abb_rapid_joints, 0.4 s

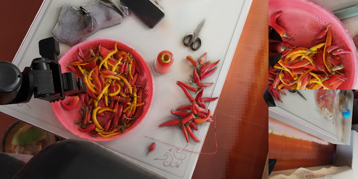R joints 10 -9 -17 -115 9 46 40, 465 -344 198, 77 22 -59, 26 -97 -2, 94. L joints -14 70 -65 -121 129 -1 50, 238 230 80, 11 -18 -98, 53 -82 21, 20. Camera 155 2 967, 17 7 -98, 37 -93 0
T_ROB_R: MoveAbsJ [9.5,-9.2,-17.3,-115.4,8.9,45.8,40.4], vmax, fine, tool0;
T_ROB_R: g_MoveTo 94.4;
T_ROB_L: MoveAbsJ [-13.9,70.0,-64.6,-120.7,128.9,-1.0,49.6], vmax, fine, tool0;
T_ROB_L: g_MoveTo 20.3;

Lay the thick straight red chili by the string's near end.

T_ROB_L: MoveAbsJ [-17.8,53.0,-67.4,-120.9,119.4,6.9,66.2], vmax, fine, tool0;
T_ROB_L: g_MoveTo 17.1;
